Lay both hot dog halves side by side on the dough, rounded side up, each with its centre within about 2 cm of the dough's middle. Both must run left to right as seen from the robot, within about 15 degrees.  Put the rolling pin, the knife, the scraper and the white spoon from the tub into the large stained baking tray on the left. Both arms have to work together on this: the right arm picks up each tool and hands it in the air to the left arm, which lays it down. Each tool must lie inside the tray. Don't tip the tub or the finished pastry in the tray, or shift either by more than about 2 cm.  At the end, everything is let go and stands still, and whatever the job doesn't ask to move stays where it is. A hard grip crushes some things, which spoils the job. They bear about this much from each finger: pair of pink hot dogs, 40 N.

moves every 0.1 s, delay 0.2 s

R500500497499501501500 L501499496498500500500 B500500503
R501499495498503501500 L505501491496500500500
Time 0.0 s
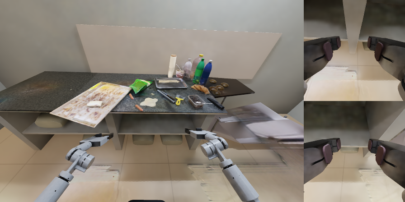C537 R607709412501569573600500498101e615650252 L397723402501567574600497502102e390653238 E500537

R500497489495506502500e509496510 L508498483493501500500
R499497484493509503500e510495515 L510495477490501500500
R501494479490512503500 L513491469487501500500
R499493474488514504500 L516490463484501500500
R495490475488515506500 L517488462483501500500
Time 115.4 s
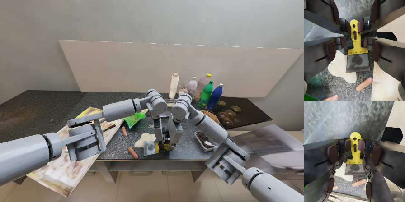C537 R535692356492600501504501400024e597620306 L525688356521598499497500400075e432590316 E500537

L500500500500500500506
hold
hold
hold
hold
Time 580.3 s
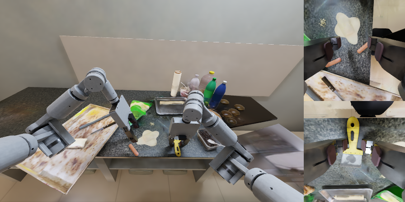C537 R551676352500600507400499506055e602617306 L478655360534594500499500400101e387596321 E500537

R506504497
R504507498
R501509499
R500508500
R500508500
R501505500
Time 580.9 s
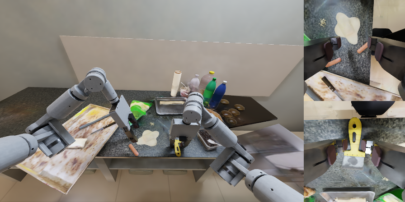C537 R552679351501600507400500507055e602618305 L478655360534594500499500400101e387596321 E500537

R501502499e496504497
Re495503498
hold
hold
hold
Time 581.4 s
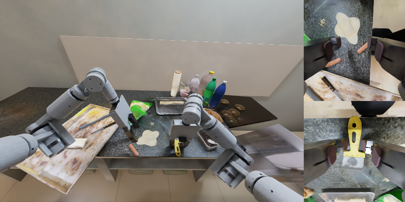C537 R552680352501600507400500506055e602620304 L478655360534594500499500400101e387596321 E500537

R500503500500500500493
R500506500500501500493
R500506500500501500487
R501506500500501500487
R500500500500500500491
R500500500500500500500
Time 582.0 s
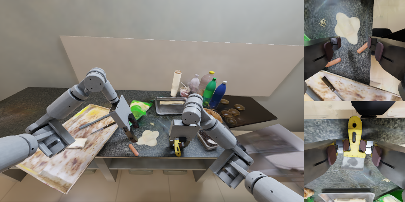C537 R552680352500600508400500507024e602620304 L478655360534594500499500400101e387596321 E500537

R499501502501501500505
R501502500
R500496500
R500491500
R500494500
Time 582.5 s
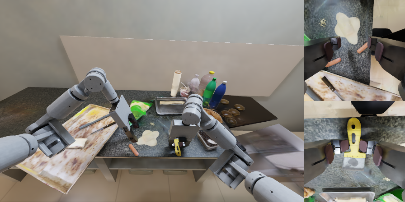C537 R552680352501600508400500507024e601620304 L478655360534594500499500400101e387596321 E500537

R499498500
hold
hold
hold
R500500500499500500540
R500500500500500500540
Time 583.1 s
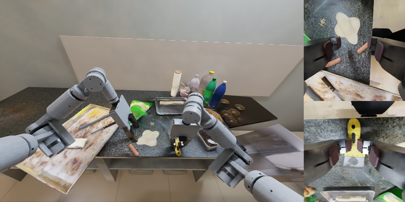C537 R552678352501600508400500507025e601619304 L478655360534594500499500400101e387596321 E500537

R500500501500500500540
R500501500500499500537
R501501500500500500521
R500500500500500500505
hold
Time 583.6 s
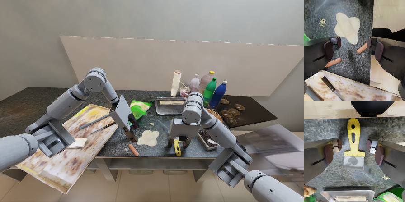C537 R552678352501600508400500507098e601619305 L478655360534594500499500400101e387596321 E500537

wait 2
R500496500
R500492500
R500489503500501500500
R500488505
R500493512500501501500
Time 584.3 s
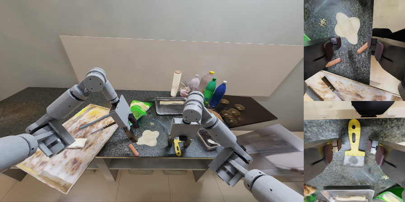C537 R552675352501600507400500507098e600617306 L478655360534594500499500400101e387596321 E500537

R500498519
R501500521499502500500
R501499521e493491506
R500499518e492494504
R499500513
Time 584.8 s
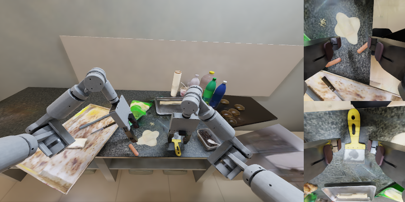C537 R553673360501600506400500510098e600613309 L478655360534594500499500400101e387596321 E500537

R500500507
R500500502
hold
hold
R499504500500502500500
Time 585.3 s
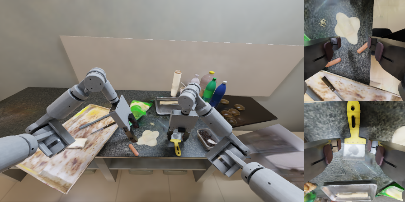C537 R553673364501600506401500510098e598611310 L478655360534594500499500400101e387596321 E500537

R497507501
R498509501
R500510500
R500510499
R500510499
R501506500
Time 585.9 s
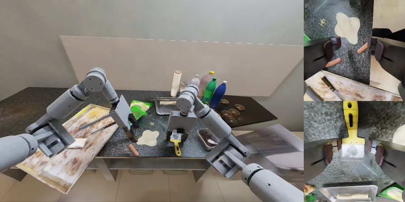C537 R551677364500600506401500512098e598612309 L478655360534594500499500400101e387596321 E500537

hold
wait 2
R501500500
R502500500
R501502500
R501503500
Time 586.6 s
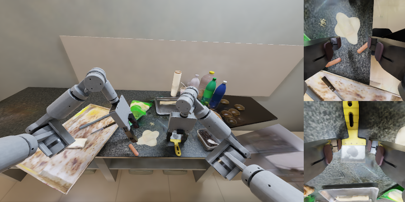C537 R552679364501600506401500512098e598613308 L478655360534594500499500400101e387596321 E500537

R500502500
R500502500
hold
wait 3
R500501499499500500476
R500502500499500500476
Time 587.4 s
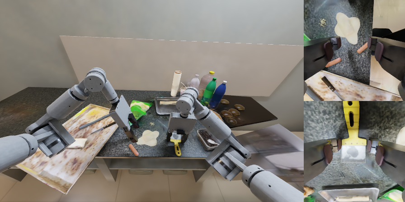C537 R552679364500600506401500512098e598614308 L478655360534594500499500400101e387596321 E500537

hold
R500501500500500500515
hold
R500502500
R500502500500501500507
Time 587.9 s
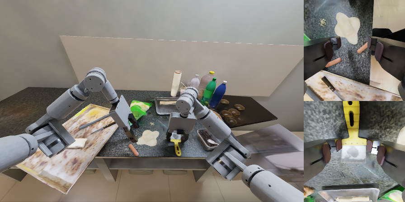C537 R552679364500600506401500511075e598614308 L478655360534594500499500400101e387596321 E500537

hold
hold
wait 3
R500496499
R500491499
R500490500500497500500
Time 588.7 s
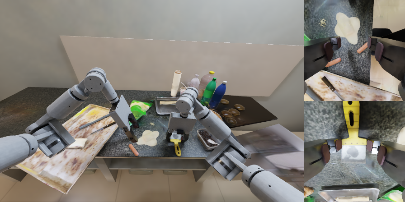C537 R552680364501600506401500512078e598613309 L478655360534594500499500400101e387596321 E500537

R499490500500494500500
R498493498501485500500
R497496497501477500500
R496499494500469500500
R494501492500463500500e505504498
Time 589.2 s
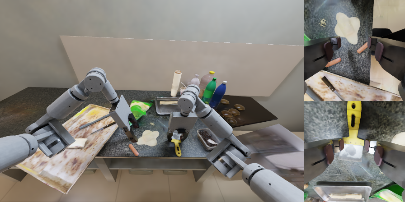C537 R551676363499600506400500490077e600612309 L478655360534594500499500400101e387596321 E500537

R492501493501462500500e502505497
R489501492501462501500
R487500493500462501500
R486500495500462500500
R482500499501466500500e490497502
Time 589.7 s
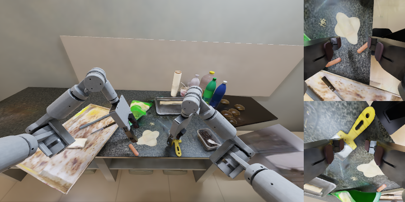C537 R546675358494600505432500426077e602612310 L478655360534594500499500400101e387596321 E500537

R480500500500471501500e484498501
R476500499500477501500
R477501501500482500500
R475500502500487500500
R474500503500490500500
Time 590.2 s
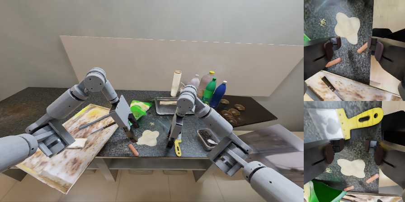C537 R536676358492600502478500403077e598608311 L478655360534594500499500400101e387596321 E500537

R474500502500493501500
R474500502500495501500e477495500
R474500502500497500500e475495499
R472500501500498500500
R473500502
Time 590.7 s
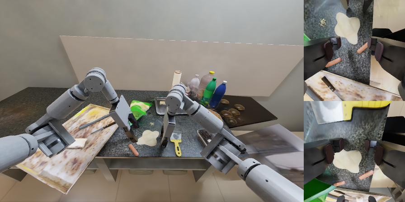C537 R522676359491600501490500401077e588604313 L478655360534594500499500400101e387596321 E500537

R474500501
R482503500
R490507500
R496509500
R499508500
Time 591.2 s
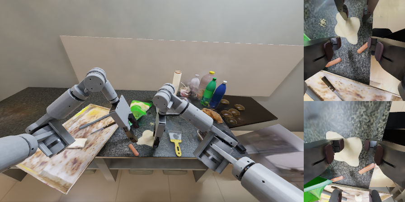C537 R511676360491600501491500400077e580601313 L478655360534594500499500400101e387596321 E500537

R500505500
R501502500
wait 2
R501497500500503501475
R502494500500507501475
R507488499499515500509
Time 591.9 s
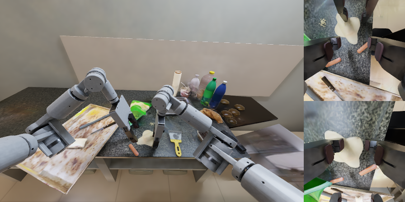C537 R511678360490600502489501401041e580602312 L478655360534594500499500400101e387596320 E500537

R511483499499521499500
R521486497499528499500
R531491494499535500500
R537497492499537500500
R539500491499537499500
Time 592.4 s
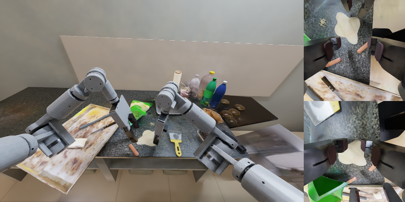C537 R520671359493600504446499416053e582605311 L478655360534594500499500400101e387596320 E500537

R540500491499537499500
R540500491499537500500
R539500492499536500500
R536500492499534500500e511513493
R527502493499527500500e510509496
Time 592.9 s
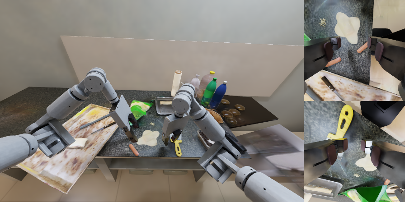C537 R542671354497600506404499471053e588615306 L478655360534594500499500400101e387596321 E500537

R520504496499521499500
R512508498499511500500
R507511498500504500500
R504511499
R501511499e511503499
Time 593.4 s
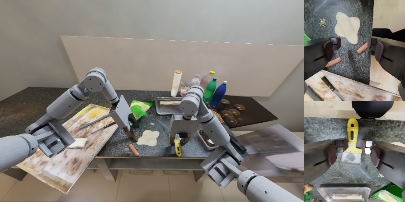C537 R552673352499600505400499503053e591619304 L478655360534594500499500400101e387596321 E500537

R500507500e510500501
R502502501
R501500500
hold
R502502499499500500500
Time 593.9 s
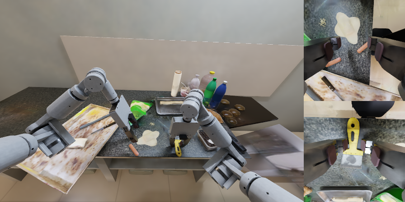C537 R552676352500600505400500503053e594620303 L478655360534594500499500400101e387596321 E500537

R504503499498501500500
R504505500
R501507500
R500507500
R500507499e508500501
R501505499e509499502
R503504501
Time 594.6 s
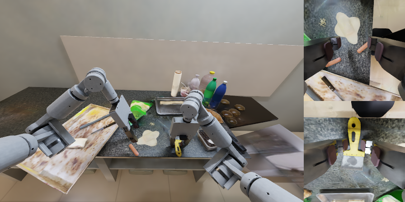C537 R553679352499600503400499504053e595621303 L478655360534594500499500400101e387596321 E500537

R501502501
R500501500
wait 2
R500501500500500500493
R500502500500500500493
R500502500
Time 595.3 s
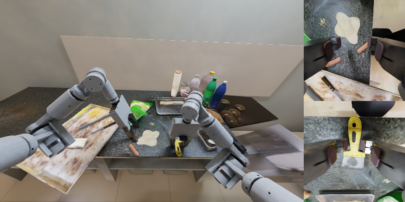C537 R553680352500600504400500504044e597621303 L478655360534594500499500400101e387596321 E500537

R500502500
hold
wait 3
R500501500500500500493
R500501500500500500493
R500502500500500500492
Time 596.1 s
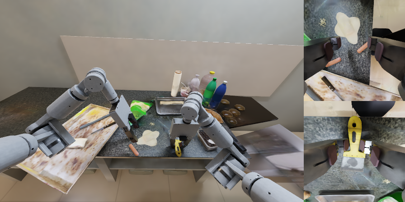C537 R553680352500600504400499504042e597621303 L478655360534594500499500400101e387596321 E500537

R500502500500500500488
R500501500500500500505
R500501500
Re505497503
R500501500e506497503
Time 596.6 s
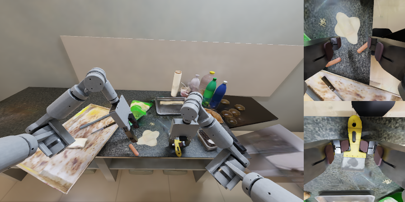C537 R553681352500600504400499504022e598621303 L478655360534594500499500400101e387596321 E500537

hold
hold
hold
R500501500500500500505
hold
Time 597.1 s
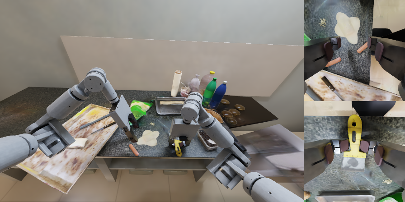C537 R553681352500600504400500504024e599621303 L478655360534594500499500400101e387596321 E500537

hold
hold
hold
hold
hold
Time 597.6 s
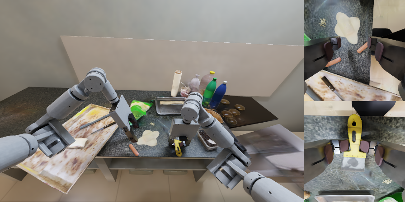C537 R553681352500600504400500504025e599621303 L478655360534594500499500400101e387596321 E500537

R500499500
R500496500
R500494500
R500493500
R500492500
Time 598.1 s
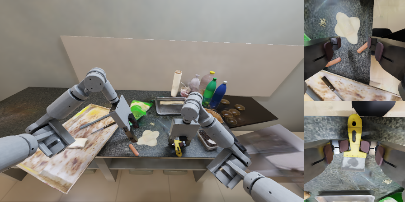C537 R554680352500600504400500504026e599620303 L478655360534594500499500400101e387596321 E500537

R499493500500500500505
R499496500
hold
hold
hold
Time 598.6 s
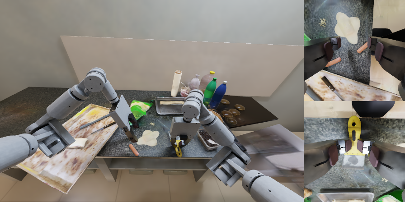C537 R553678352500600503400500504024e598619304 L478655360534594500499500400101e387596321 E500537

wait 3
R500500500500500500528
R500499500500500500528
R500499500500500500510
hold
hold
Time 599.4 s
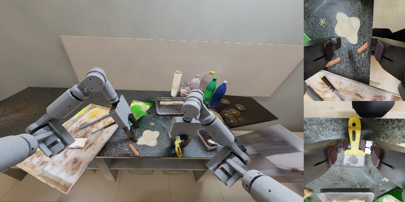C537 R553677352500600503400500504052e598619304 L478655360534594500499500400101e387596321 E500537

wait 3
R499501499501498500500
R499502498502497500500
R500505498
R500507498
R500507499
R500506500
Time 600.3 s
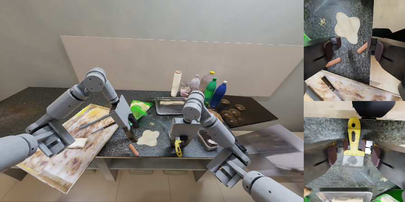C537 R553678351500600505400500502052e599620304 L478655360534594500499500400101e387596321 E500537

R500505500
R500503499
R500502499
hold
hold
